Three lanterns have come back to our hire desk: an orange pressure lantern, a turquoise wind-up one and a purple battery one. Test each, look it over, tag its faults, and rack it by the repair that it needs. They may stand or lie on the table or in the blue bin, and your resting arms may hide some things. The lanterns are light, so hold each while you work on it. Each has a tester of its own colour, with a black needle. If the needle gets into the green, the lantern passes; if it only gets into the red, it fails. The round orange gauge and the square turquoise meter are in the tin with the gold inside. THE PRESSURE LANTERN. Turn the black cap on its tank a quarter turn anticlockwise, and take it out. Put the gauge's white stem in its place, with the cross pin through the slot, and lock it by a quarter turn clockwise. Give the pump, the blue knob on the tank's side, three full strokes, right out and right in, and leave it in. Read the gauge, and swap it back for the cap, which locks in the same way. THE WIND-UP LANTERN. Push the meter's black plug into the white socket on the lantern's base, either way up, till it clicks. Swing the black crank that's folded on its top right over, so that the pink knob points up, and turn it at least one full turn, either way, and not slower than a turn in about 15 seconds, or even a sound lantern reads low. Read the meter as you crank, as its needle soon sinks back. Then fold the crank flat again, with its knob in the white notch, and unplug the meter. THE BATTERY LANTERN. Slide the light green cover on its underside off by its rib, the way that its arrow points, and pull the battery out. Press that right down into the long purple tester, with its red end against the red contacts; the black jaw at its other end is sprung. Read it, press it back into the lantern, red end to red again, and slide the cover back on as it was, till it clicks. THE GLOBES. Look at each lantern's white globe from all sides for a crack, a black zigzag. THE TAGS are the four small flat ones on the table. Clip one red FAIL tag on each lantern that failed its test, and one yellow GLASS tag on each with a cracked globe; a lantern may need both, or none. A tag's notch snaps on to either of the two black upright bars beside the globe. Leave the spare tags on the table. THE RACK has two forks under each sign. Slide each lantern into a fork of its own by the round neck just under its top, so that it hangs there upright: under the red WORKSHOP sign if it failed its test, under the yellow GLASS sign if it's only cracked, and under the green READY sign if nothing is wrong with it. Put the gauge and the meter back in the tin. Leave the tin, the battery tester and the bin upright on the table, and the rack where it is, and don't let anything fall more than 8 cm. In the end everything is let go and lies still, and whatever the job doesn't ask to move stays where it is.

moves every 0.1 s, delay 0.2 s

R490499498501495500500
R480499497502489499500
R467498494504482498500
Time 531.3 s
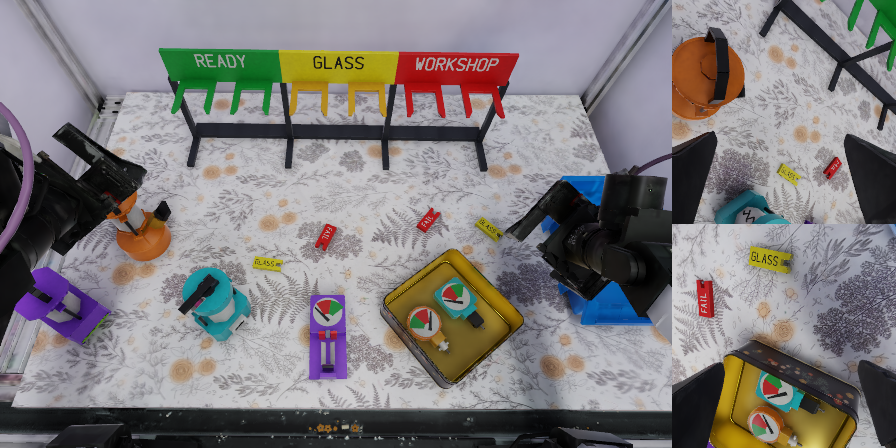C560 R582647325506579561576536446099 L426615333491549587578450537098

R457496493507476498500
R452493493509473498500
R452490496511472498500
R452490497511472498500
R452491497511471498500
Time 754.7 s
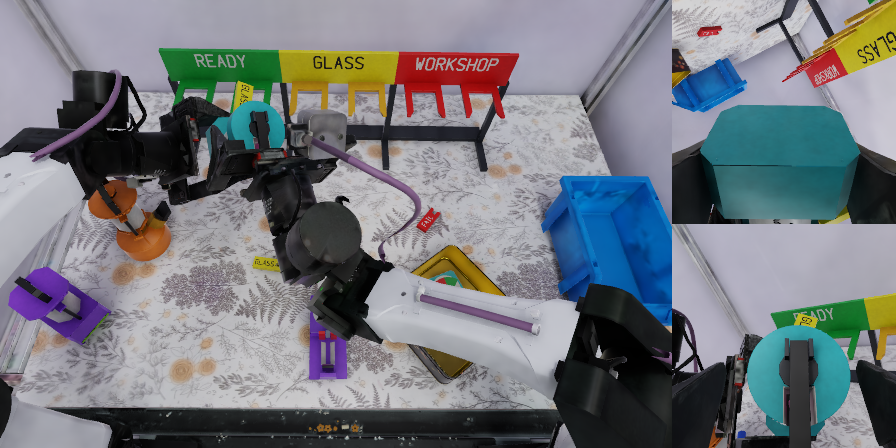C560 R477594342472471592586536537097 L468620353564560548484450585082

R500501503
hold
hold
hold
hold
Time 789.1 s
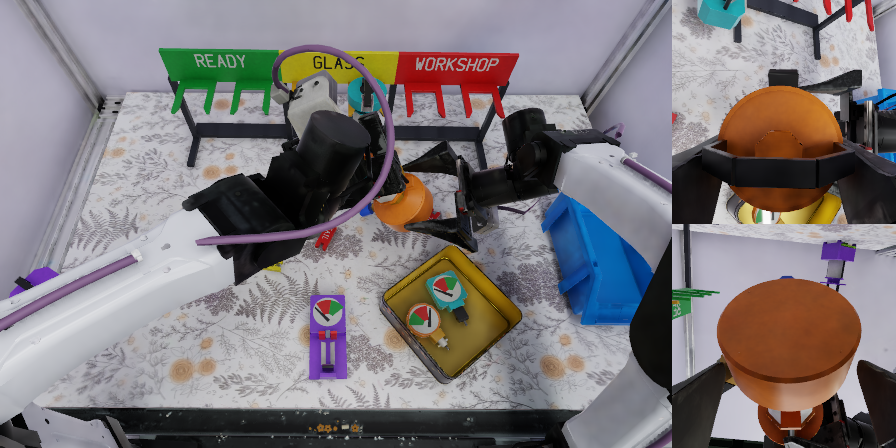C560 R530634340417555508499512401098 L515614340535545582585448492077

R491520503499499497500 L504495500501501497490
R492520502499499497500 L505495500501502497490
R493519501498498497500 L505495500500502497490
R493519501498498497500 L505495500501501497490
R493518501498498496500 L504495500501501497490
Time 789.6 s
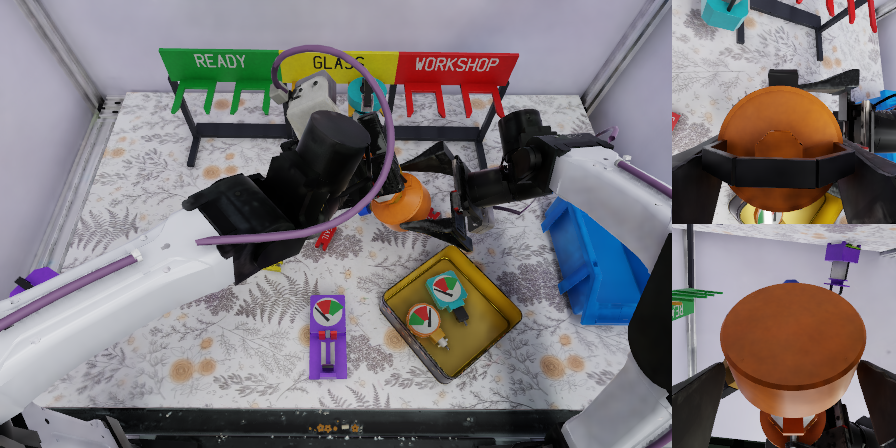C560 R529635341417555509498513401098 L514614340534545583585448493077

R494517501498498497500 L504495500501501497490
R497511501 L501498500
R504502504 L494505500499497503490
R507498506503502499500 L492507500498497504490
R507498505503502499500 L493506500498497503490
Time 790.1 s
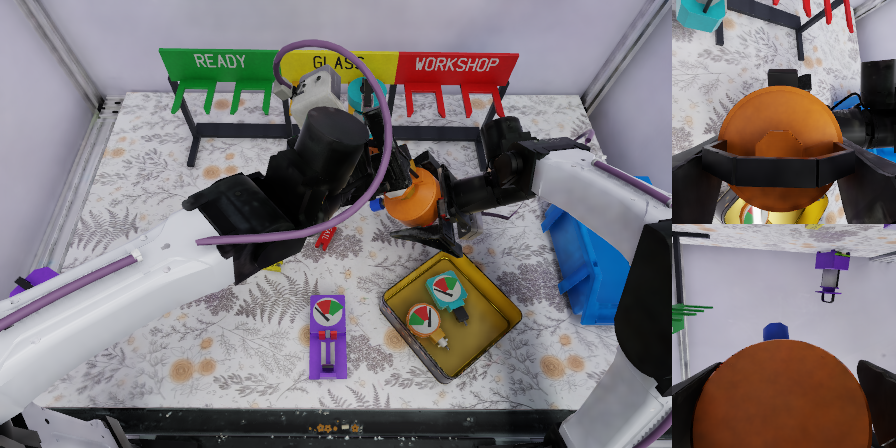C560 R525640339418557504501508400098 L518611340540541582582443489077

R506498505503502499500 L493507500498498503490
R504497503 L493506500498498503490
R504497502 L494506499499498504490
R502497501 L494506499499498504490
R501497499 L495505500499499503490
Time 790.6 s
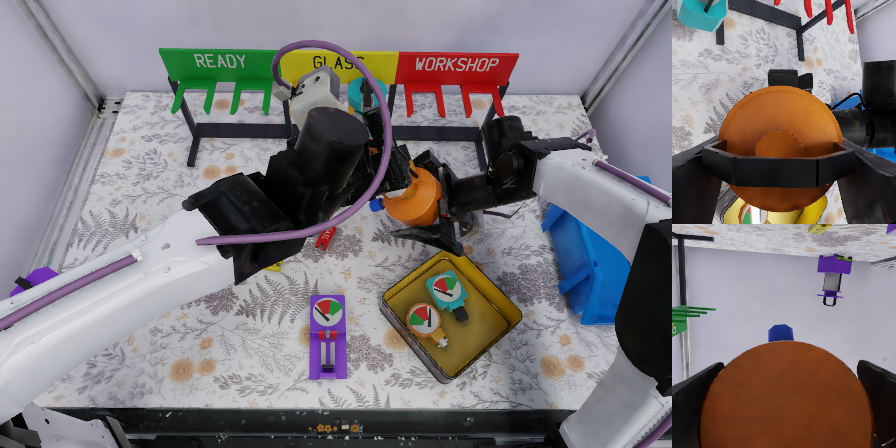C560 R526641340419558505501510400098 L517612340539542582582443490077

R500496498 L496503500
R499496498 L498501500
R499496499
R499496499
R499497499
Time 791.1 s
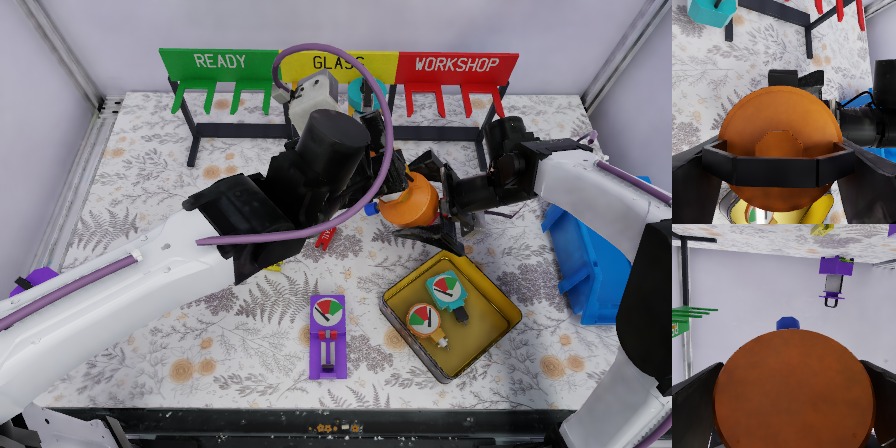C560 R527641341419558506500510401098 L516613340537544582583445491077

R500498499
hold
hold
hold
R500500500499499500460
R499500500499499500460
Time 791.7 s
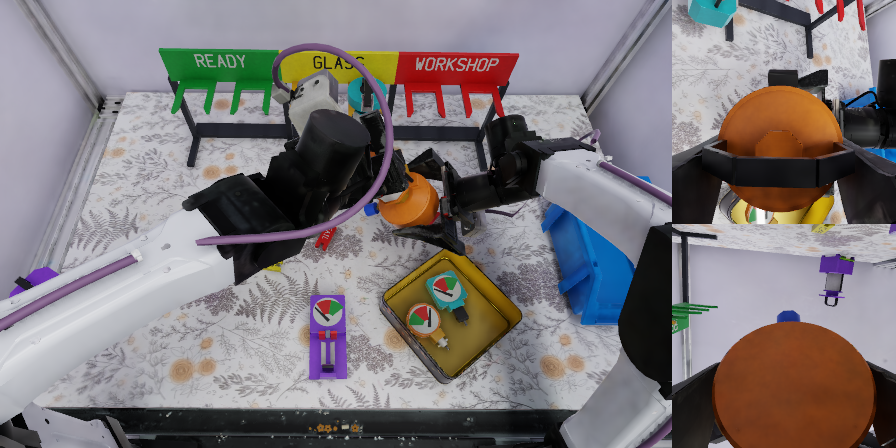C560 R527640340419558507500511401098 L516613340537544582583445491077

R499500500499500500460
R499500501500500501460
R499500501500500501460
hold
hold
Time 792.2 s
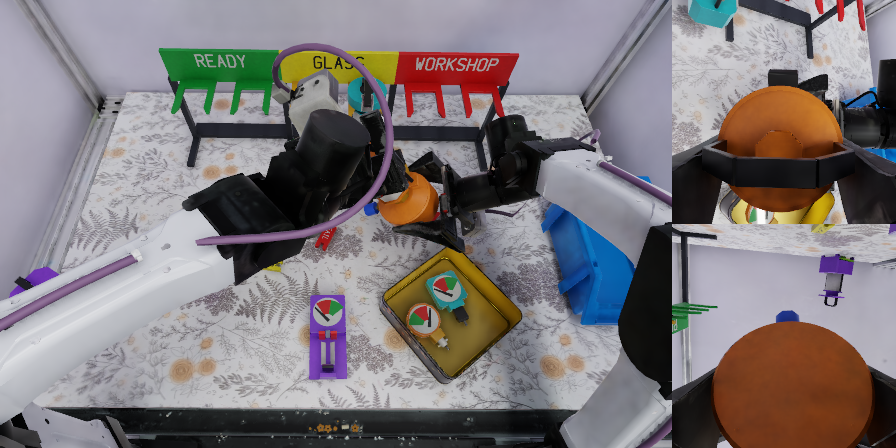C560 R527640340419558506500511401087 L516613340537544582583445491077

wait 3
L500499500500500500523
L500499500501500500523
L500499500501500500522
L498506498
L496513497497500504500
L496513497497500504500
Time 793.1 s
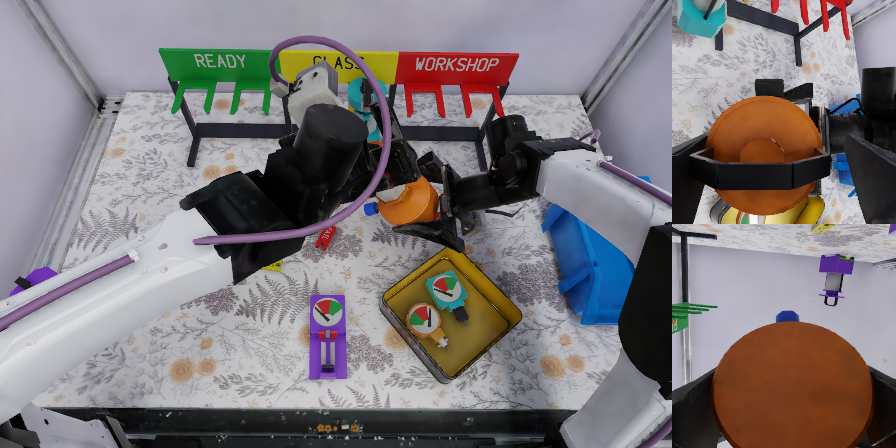C560 R527640340419558506500511401087 L517610341539540583581442489098

L496513497497500504500
L493508489497500504500
L489504482497499504500
L484498470497499504500
L481495461497500503500
L479495458495503507500
L478495460494506510500
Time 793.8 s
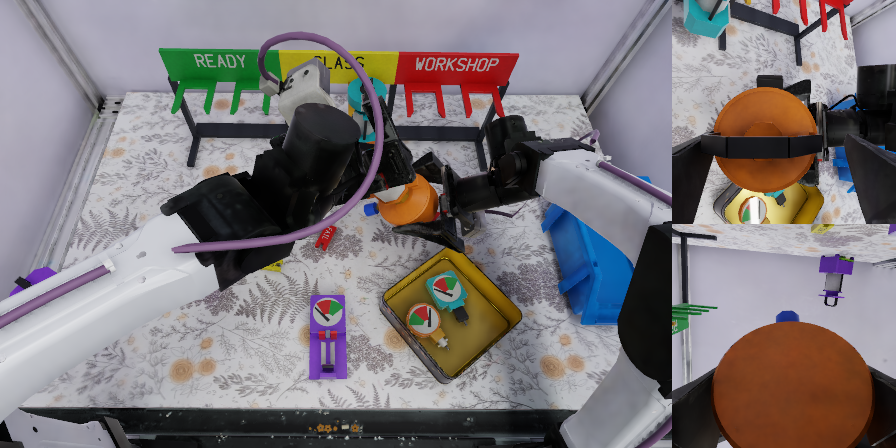C560 R527640340419558506500511401087 L514606337539539583581443489098

R502499499504498498490 L478499469493508515500
R503499499508496495490 L481500475493511518500
R505499498514493491490 L485497478493514518500
R507499497518490488490 L485496480493516518500
R509497497521488486490 L484497481492517518500
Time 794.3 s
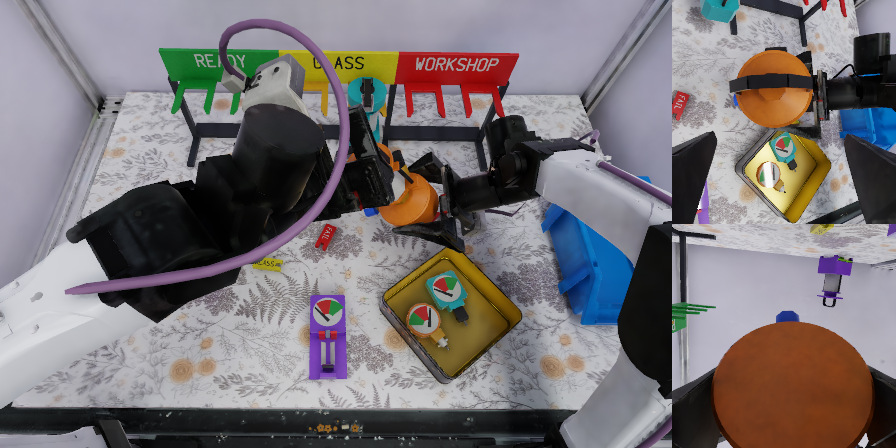C560 R527641340419559506502513401087 L507597325541544580585450484098

R510493498524487485490 L482497483492517518500
R510489499526486484490 L485502484492517518492
R510487500527485484490 L490510484492518519492
R510484499527484484490 L496520486493518520488
R509481499527483484490 L500526488494518520494
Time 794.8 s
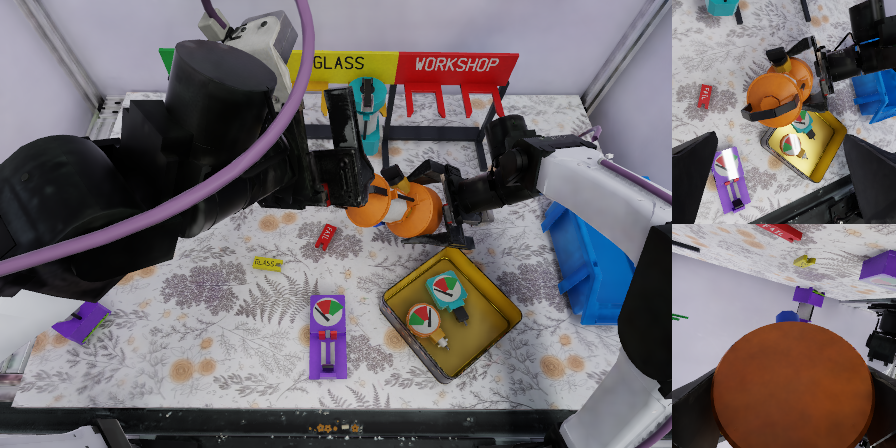C560 R530645338427568507517528406087 L500587320547550573587461470094

R508480498527483484490 L504529491495518520489
R507481497526482483490 L506527493497517519493
R508482496525482483490 L511526495499517518488
R509482497524481483490 L513528495501517517492
R510482498524481483490 L517531496502516516486
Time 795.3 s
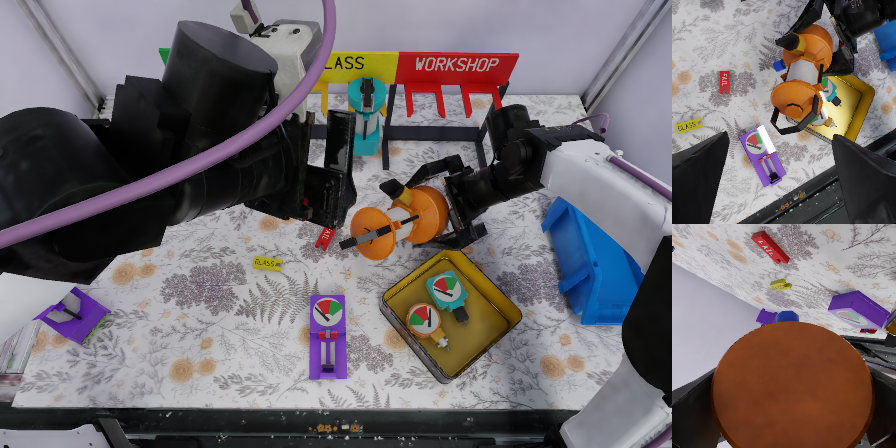C560 R533645337438578511542545421087 L499590317549560563586480453078

R510482499523481482490 L521532495503517516491
R510482498523480482490 L525538496504516516483
R510481498523480482490 L527544500505515517489
R511481498522479482490 L529548502506514517481
R512481499522480482490 L530546505508512517488
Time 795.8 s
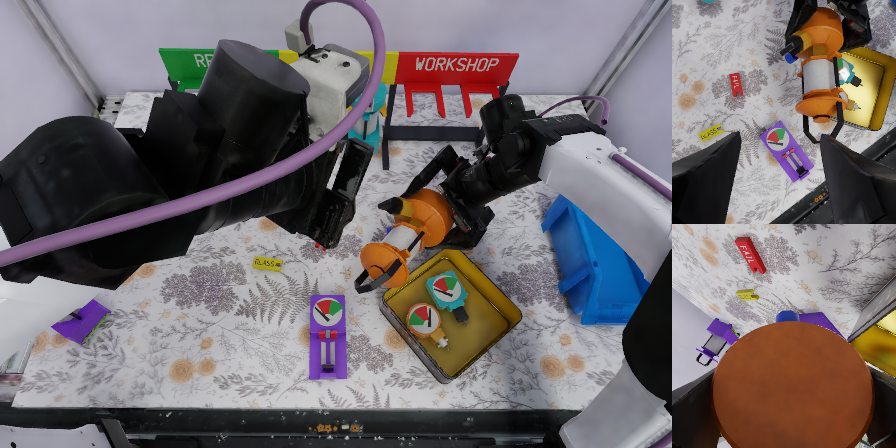C560 R535645336447584513563549440087 L502594314551562560579494439058

R512481500521479482490 L530545506509511516480
R512482500521479482490 L530544506510511515488
R513481500521479482490 L530545506510511515488
R513481500521479482490 L530545506510510515500
R512480501517485485490 L530544506510510515500
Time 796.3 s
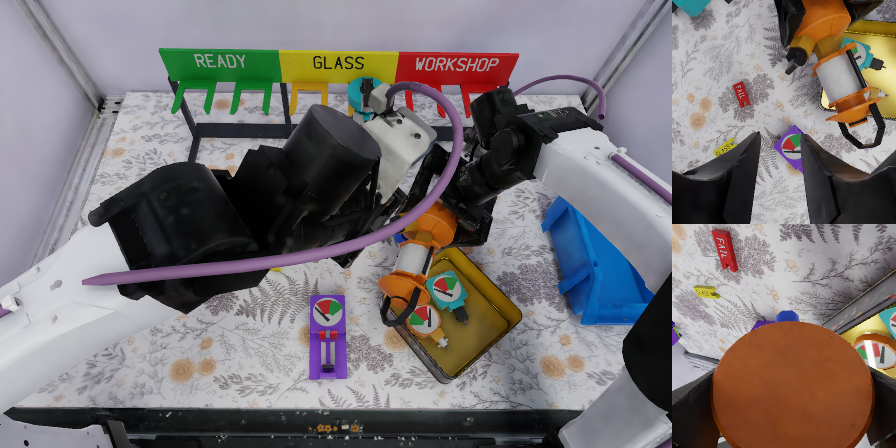C560 R537645334458589516582545466087 L511605314550564559568514428032

R509480503514490489490 L528543506510509514500
R508481504510495493490 L522538505508507512500
R507481505509498495490 L518534507506505510500
R506480505508499495490 L516531508504503508500
R505480506508499496490 L514531507502502507500
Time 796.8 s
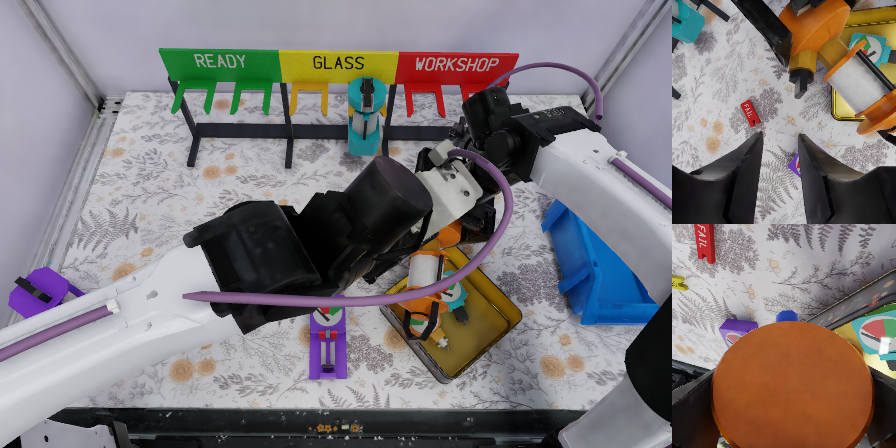C560 R539645332464591518590539483087 L519614315549563561556531423029

R504481505508499497490 L513532505500501507500
R502486503506499498490 L511532503499501507500
R501495500 L511531503499501506500
L511530502500502506500
R500505501 L511530502500502506500
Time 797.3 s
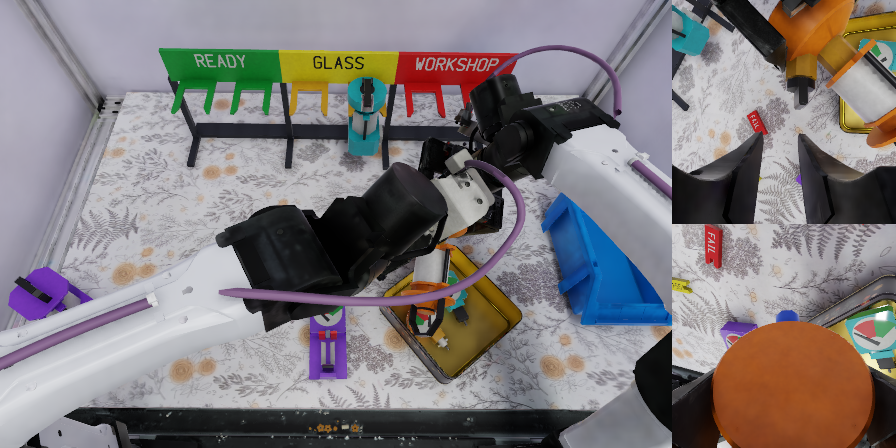C560 R540639334466591525592537487087 L522618318548561563554536424029

R500505501 L509529501499501506500
R499505501 L507529499498501506500
R499504501 L505527498497501505500
R499504501 L504525497498501505500
R499504501 L504525497497501505500
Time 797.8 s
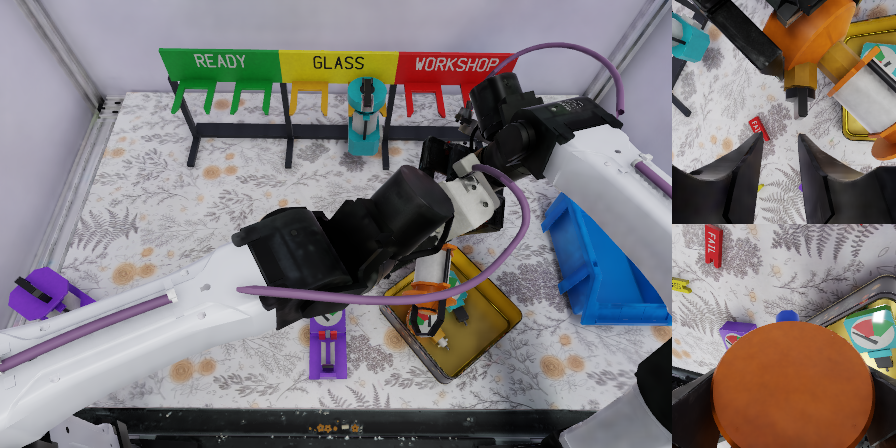C560 R540639334467591525592537488087 L524619319548561563552538424029

R500504501 L504525497497500505500
R500504501 L504523497497500505500
R499503501 L502517497498500503500
L500508498
hold
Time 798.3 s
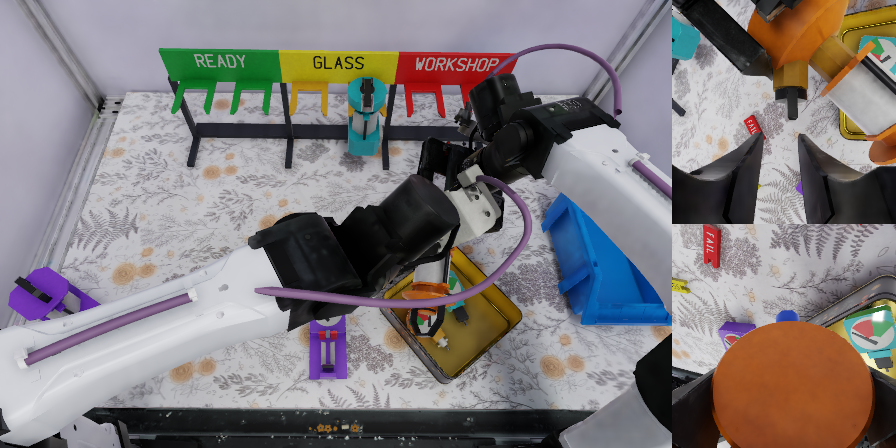C560 R540640334467591525592536488087 L525624319546563562550539423029

L500495501
L501494501
L500495501
L500496500
L500496500
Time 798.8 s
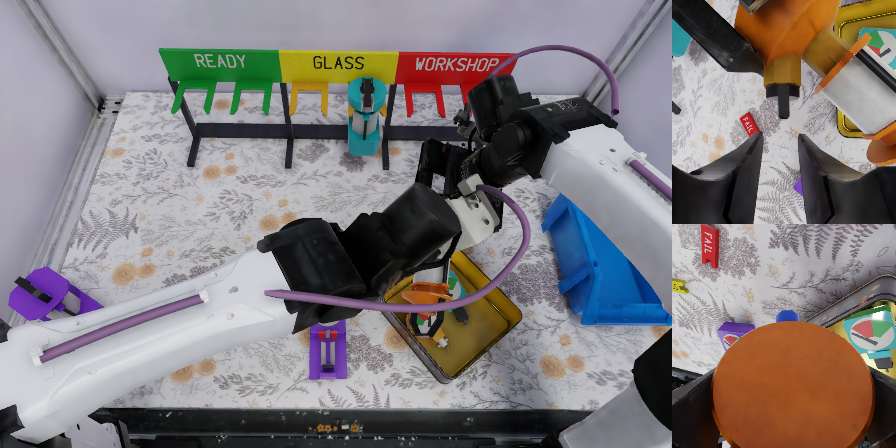C560 R540640334467591524592536487087 L525627318545564561549539422029

L500496500
L500496500
L500496500
L500496500
L500496500
L499496500
L500496500
L500496500
L500496500
L500497500
L503494500502499501500
L506492500503498503500
L506492499503499503500
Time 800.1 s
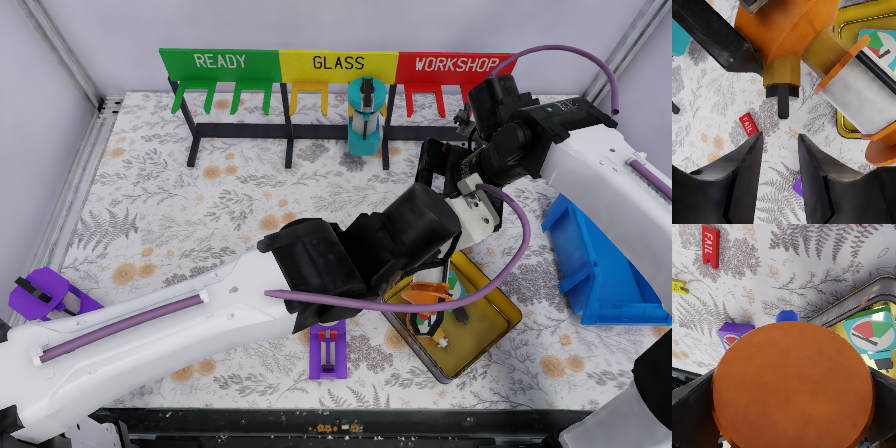C560 R540640334467591524592536487087 L525626318545564562550539423029

L504497498501499503500
L499509497499499505500
L496513497498499506500
L498512498498500505500
L499511498498500505500
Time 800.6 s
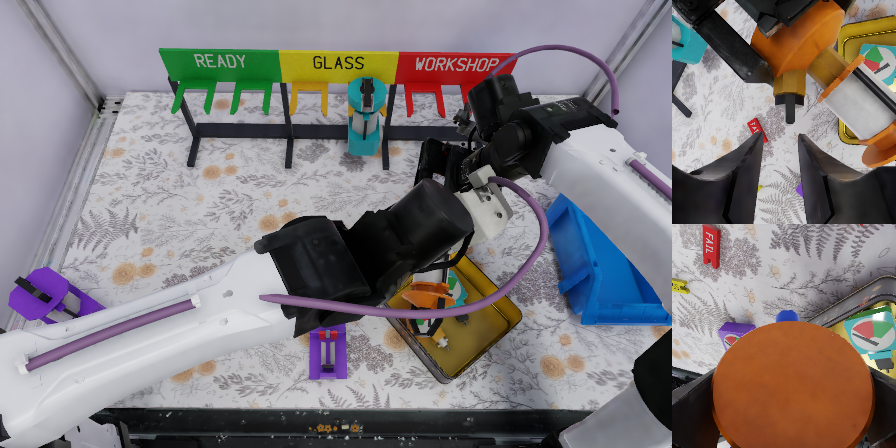C560 R540640334467591524592537488087 L526621318546561565552541425029

L500511498498500504500
L500510498498500504500
L501510499498500504500
L501509499499500503500
L502509500
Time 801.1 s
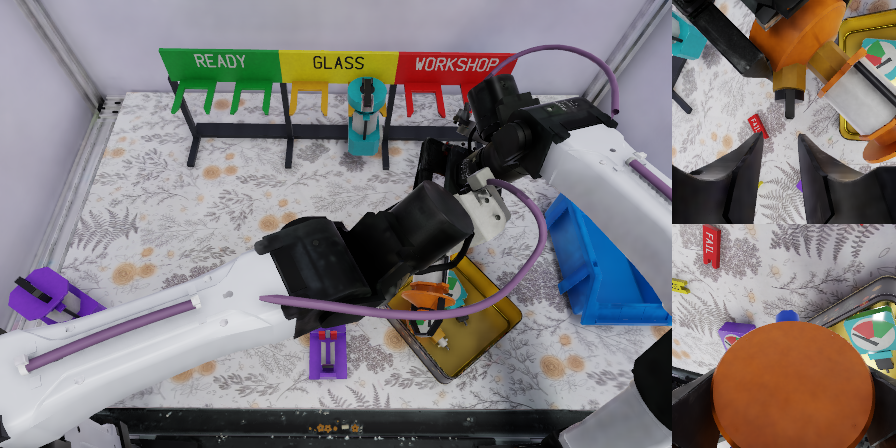C560 R540640334467591524592537488087 L525621318545562565551542425029

L501508500
L500507500
L500504500
L499502500
hold
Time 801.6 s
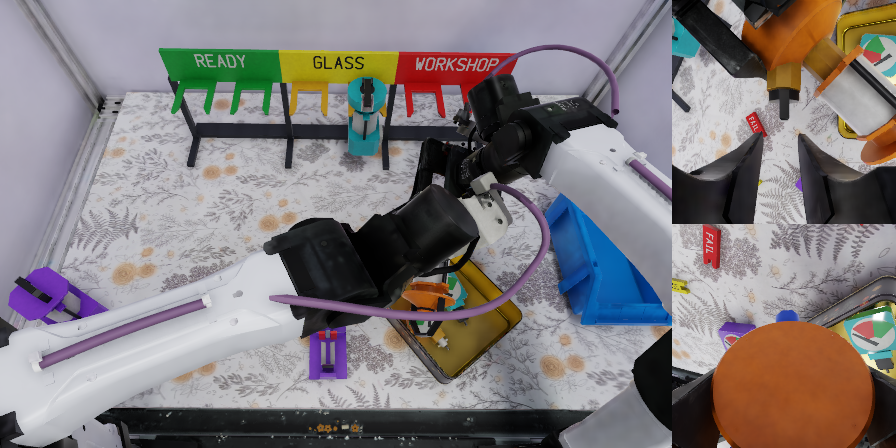C560 R540640334467591524592537488087 L526623317543563564550542425029

hold
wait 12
L503503504
L505506507
L507508510
L506509509
